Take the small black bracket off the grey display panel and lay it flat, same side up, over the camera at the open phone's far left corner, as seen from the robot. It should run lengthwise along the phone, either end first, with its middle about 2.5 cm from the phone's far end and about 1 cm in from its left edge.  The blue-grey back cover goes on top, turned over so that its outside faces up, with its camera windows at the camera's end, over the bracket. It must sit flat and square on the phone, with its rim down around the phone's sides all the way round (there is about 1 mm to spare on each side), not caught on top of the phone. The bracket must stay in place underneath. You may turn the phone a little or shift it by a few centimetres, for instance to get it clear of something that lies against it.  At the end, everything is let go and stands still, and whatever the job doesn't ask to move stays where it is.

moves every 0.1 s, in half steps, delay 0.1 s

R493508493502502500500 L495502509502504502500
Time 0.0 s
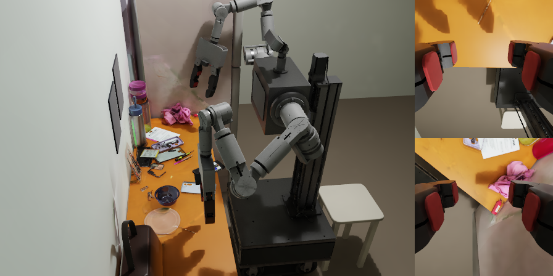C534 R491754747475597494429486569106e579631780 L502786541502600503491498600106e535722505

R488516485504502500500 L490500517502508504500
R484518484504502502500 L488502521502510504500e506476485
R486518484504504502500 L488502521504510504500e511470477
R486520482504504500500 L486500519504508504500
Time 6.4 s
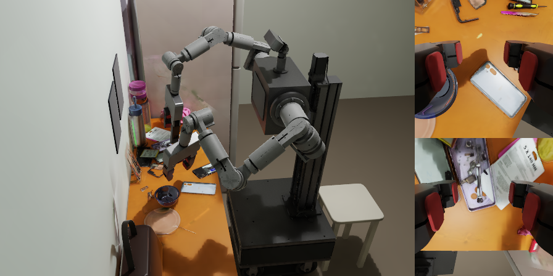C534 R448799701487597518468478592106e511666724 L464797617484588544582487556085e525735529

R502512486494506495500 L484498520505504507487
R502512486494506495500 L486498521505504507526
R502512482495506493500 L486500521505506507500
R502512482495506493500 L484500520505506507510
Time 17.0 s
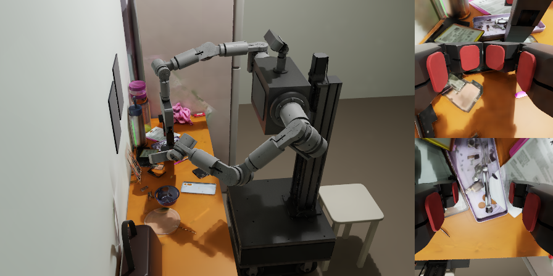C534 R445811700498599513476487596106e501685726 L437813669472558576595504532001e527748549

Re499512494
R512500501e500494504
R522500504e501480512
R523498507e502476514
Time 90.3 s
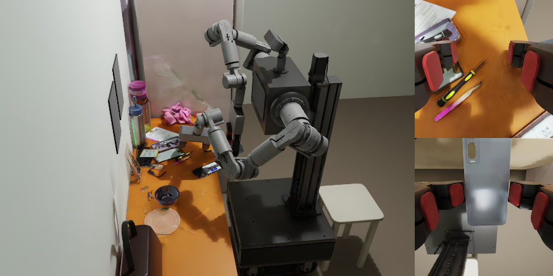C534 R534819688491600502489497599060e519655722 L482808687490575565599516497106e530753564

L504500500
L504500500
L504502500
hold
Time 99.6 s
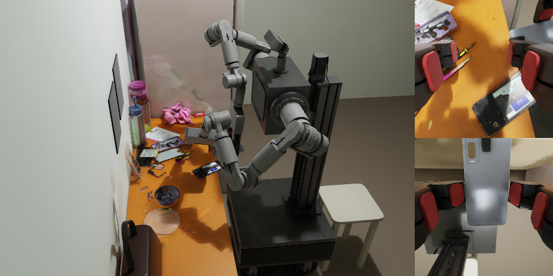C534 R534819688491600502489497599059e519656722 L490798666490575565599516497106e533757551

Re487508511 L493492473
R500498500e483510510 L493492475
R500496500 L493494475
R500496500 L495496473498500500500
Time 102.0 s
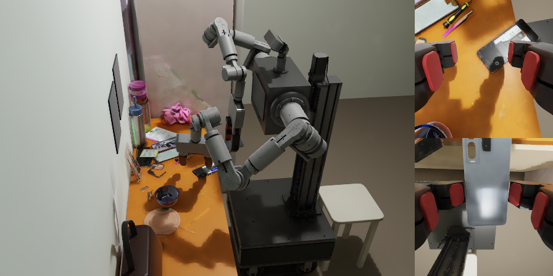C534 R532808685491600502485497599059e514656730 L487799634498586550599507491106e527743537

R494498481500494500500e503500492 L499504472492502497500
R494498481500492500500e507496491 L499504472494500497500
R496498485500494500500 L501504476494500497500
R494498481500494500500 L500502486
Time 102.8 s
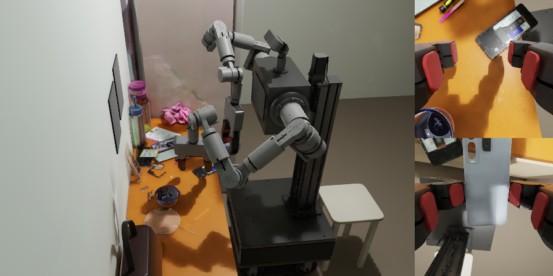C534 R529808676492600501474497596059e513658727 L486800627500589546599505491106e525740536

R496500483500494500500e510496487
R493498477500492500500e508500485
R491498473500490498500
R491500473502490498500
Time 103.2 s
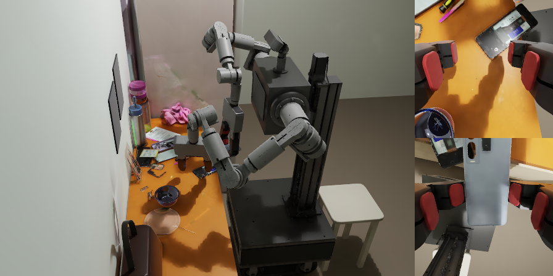C534 R527807671492600501468497595059e514659724 L486800627500589546599505491106e525740536

R496500481502494500500e506502487
R496500483500494500500e510498487
R493498477500492498500
R491498473500490498500
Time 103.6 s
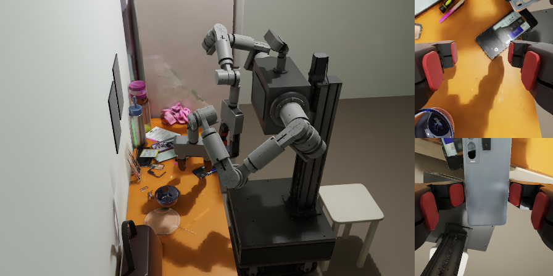C534 R526807667493600501463496593059e514661722 L486800627500589546599505491106e525740536

R493500473500490500500
R496500483500494500500
R496500483500494498500
R493500477500492498500e510500485
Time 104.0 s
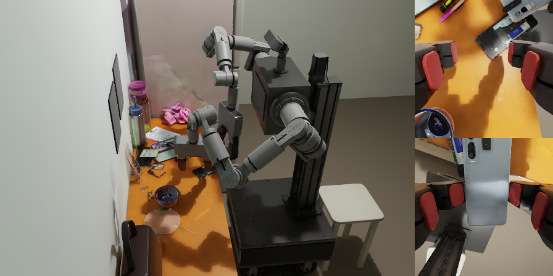C534 R524807662494600501457497590059e514663719 L486800627500589546599505491106e525740536

R493500475500490500500e514498481
R493498477500492500500
R494498481500494500500
R496500483500494500500
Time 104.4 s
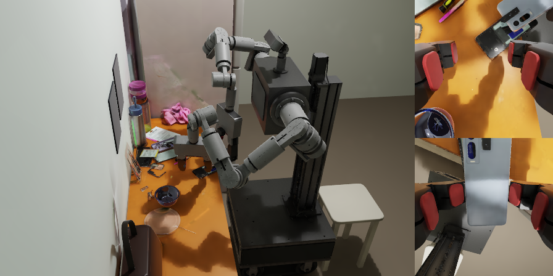C534 R522807657493600500452497588059e515665716 L486800627500589546599505491106e525740536

R496500483500494498500
R496500483502494498500
R496500485502494500500e512498487
R497500488e511494489
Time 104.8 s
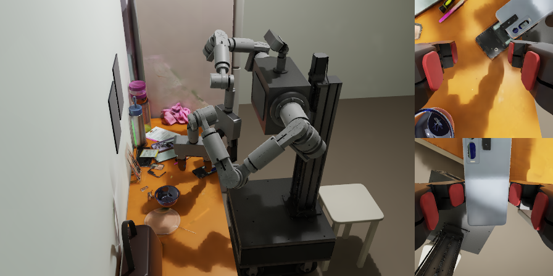C534 R522807654494600501449496586059e515666715 L486800627500589546599505491106e525740536

R497500490500496500500
R497500492
R497500492500496500500
R497500492
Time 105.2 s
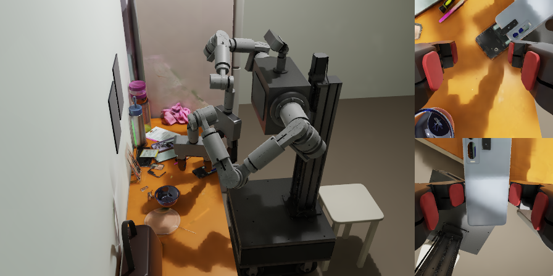C534 R521807653494600501446496584059e516666713 L486800627500589546599505491106e525740536

R499500494
R498502496
R500504498
R500504498500498498500
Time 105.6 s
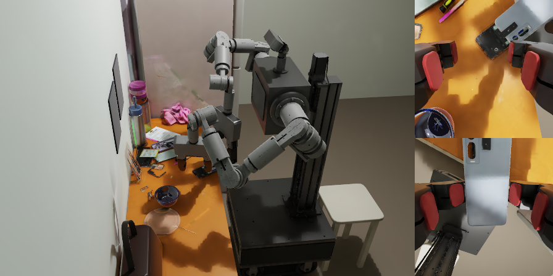C534 R521807651494600501446496584059e516667712 L486800627500589546599505491106e525740536

R500504498
R500506500e508492497
R500506500e511490495
R500504498
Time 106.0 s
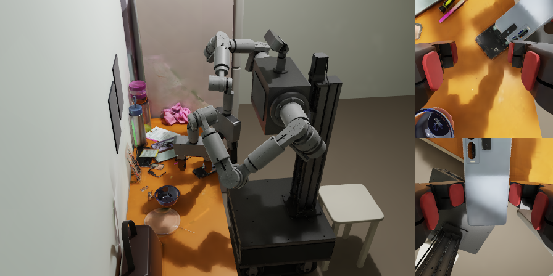C534 R521809652495600501445496584059e517667712 L486800627500589546599505491106e525740536

R500504498
R500504498
R500504498
R500504498
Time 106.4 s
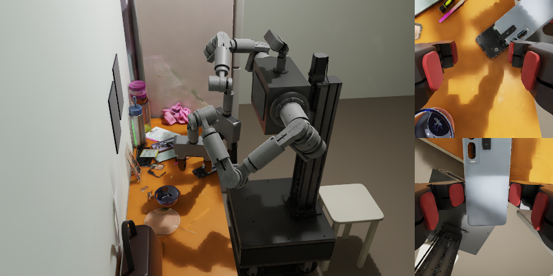C534 R521809651495600501445496584059e517667711 L486800627500589546599505491106e525740536

R500504498
R500504500
hold
hold
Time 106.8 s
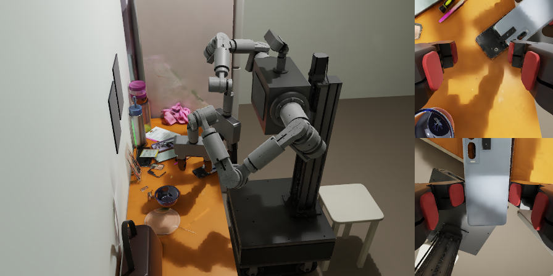C534 R521810651495600501445496583059e517668711 L486800627500589546599505491106e525740537

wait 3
R500504500 L503502510
R500504500 L503504523
R500504498 L505506527
R500506498 L505504529
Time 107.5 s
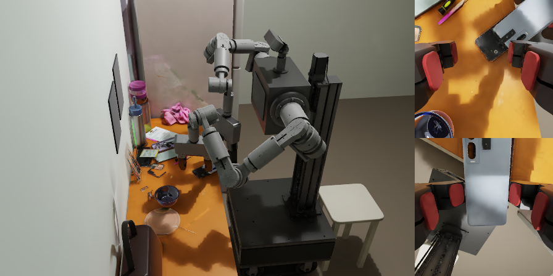C534 R521811651495600501445496583059e516669711 L487800630500589545599505490106e525741539

R500506500 L505504527
R500504502e502498500 L507506527
R500504500 L507506529
R500506500 L505506529
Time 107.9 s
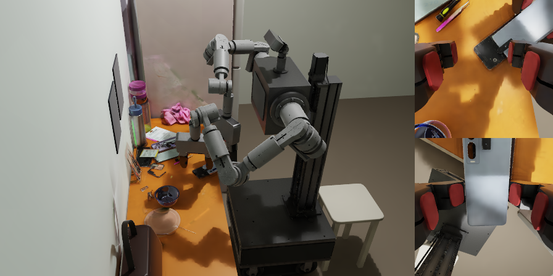C534 R521812651495600501445496583059e515670711 L488801637500589545599505490106e524741543

R500506500 L505504527
R500504500 L505504525
L504502517
L502506514
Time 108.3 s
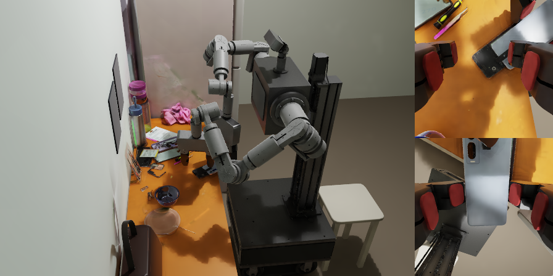C534 R521813651495600501445496584059e515671711 L489802641500589545599505490106e524742546

L502508514
L502508516
L502508514
L500506514
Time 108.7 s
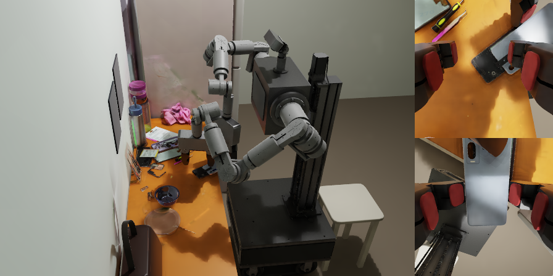C534 R521813651495600501445496584059e515671711 L489803644500589545599505490106e524742548

L501504510
L499506506
L500510502
L500510500
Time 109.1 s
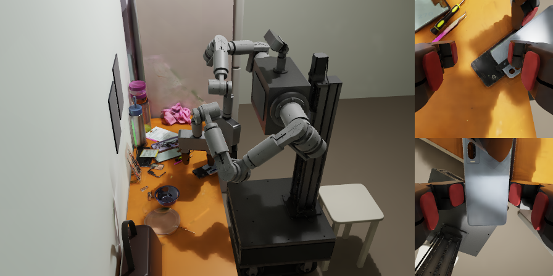C534 R521813651495600501445496584059e515671711 L489805646500589545599505491106e524743549

L500508500
L500508500
L498504500
L494502497
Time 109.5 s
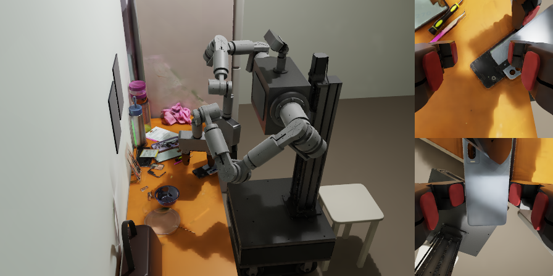C534 R521813651495600501445496584059e515671711 L490806646500589545599505490106e524744549

L494502497
L496500498
L496500498
L496500498
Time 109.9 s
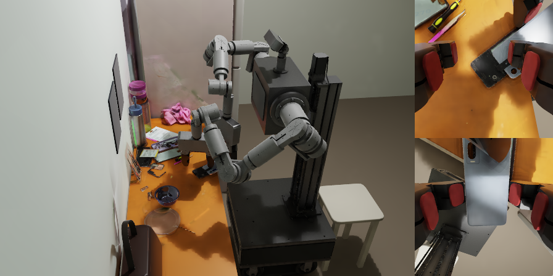C534 R521813651495600501445496584059e515671711 L489807645500589545599505490106e524744549

L496502498
L496502498
L496500498
L496500498
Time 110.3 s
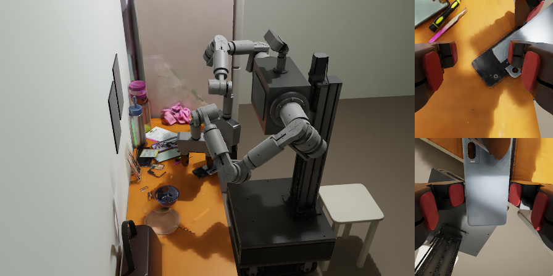C534 R521813651495600501445496584059e515671711 L488807645500589545599505490106e524743548

L496500498
L496500498
L496500496
L496502496
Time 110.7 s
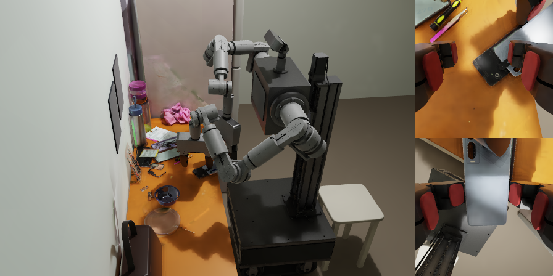C534 R521813651495600501445496584059e515671711 L488807644500589545599505490106e524743548

L496502498
hold
hold
hold
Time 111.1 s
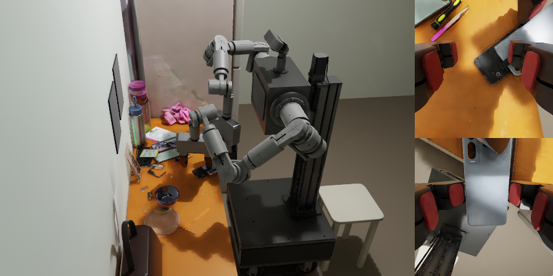C534 R521813651495600501445496584059e515671711 L487807644500589545599505490106e524743548

hold
L496500498
L494502497
L494502497
L494502497
L494502495
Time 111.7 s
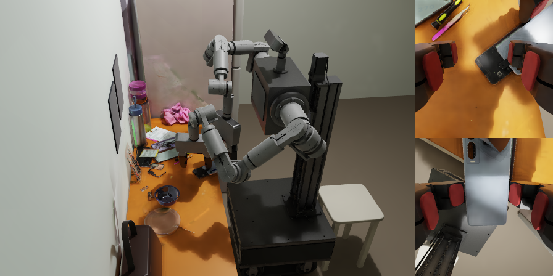C534 R521813651495600501445496584059e515671711 L486808644501589546599504490106e524743548

L496500496
L496500498
L496502498
L496502498
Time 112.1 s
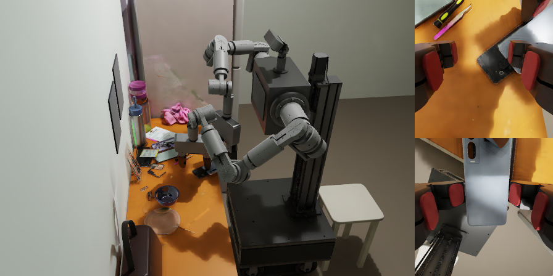C534 R521813651495600501445496584059e515671711 L485808643500589546599505490106e524743547

L496500498
L496500498
L496500498
L496502498
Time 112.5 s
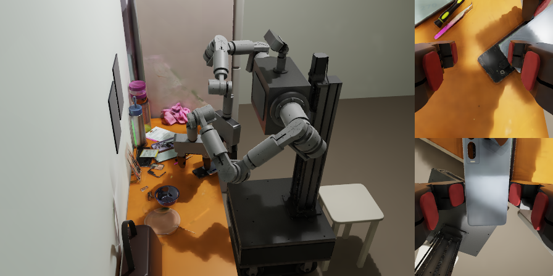C534 R521813651495600501445496584059e515671711 L484808643500589546599505490106e524742547

L496502498
L496500496
L496500496
hold
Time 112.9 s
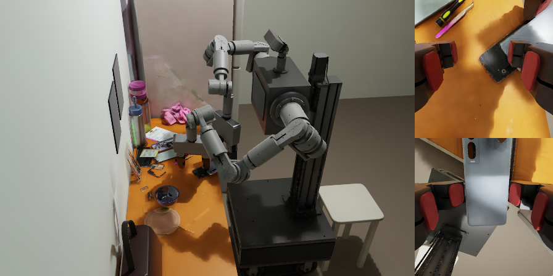C534 R521813651495600501445496584059e515671711 L484808642500589546599505490106e524742547

hold
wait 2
L496500498
L492502495
L492502495
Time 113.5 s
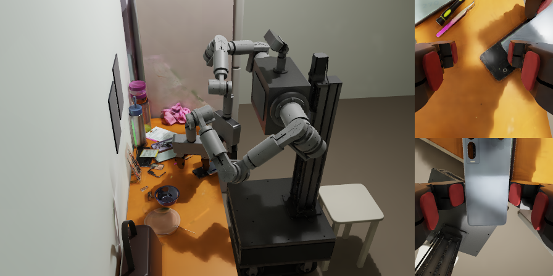C534 R521813651495600501445496584059e515671711 L483808641500589545599505490106e524742547

L494500495
L494500495
L494502495
L494502497
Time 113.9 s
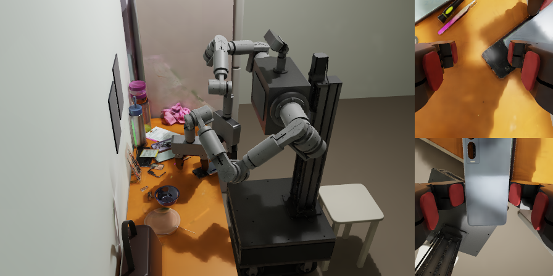C534 R521813651495600501445496584059e515671711 L482808640500589545599505490106e524742546

L494500497
L494500497
L496500498
L496500498
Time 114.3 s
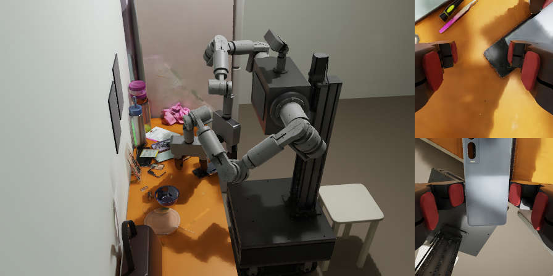C534 R521813651495600501445496584059e515671711 L481809640500589545599504490106e524741546

L496500498
L496500498
L496500498
L496502498
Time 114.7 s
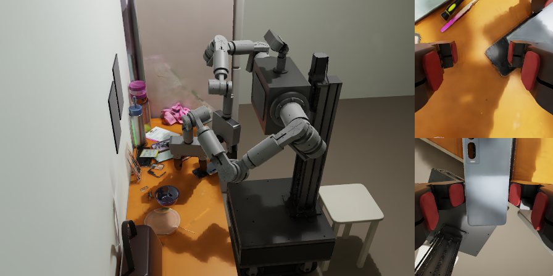C534 R521813651495600501445496584059e515671711 L480809639500589545599505490106e523741546

L496502498
L496500498
L496500498
L496500498
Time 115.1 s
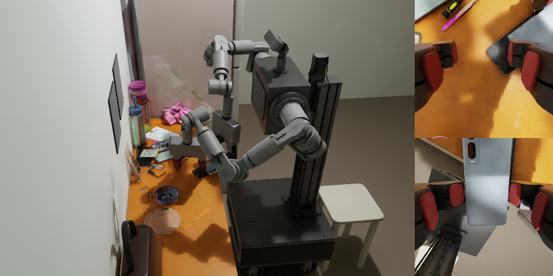C534 R521813651495600501445496584059e515671711 L479809639500589545599505490106e523741546

hold
hold
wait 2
L498504500
L498508498
